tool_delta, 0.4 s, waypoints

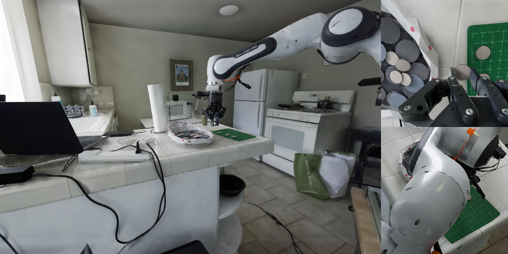R 129 171 864, -1 100 -3, 90 2 44, 29. Camera 237, 0 21 98, 100 2 0

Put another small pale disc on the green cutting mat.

R494567508497502499490
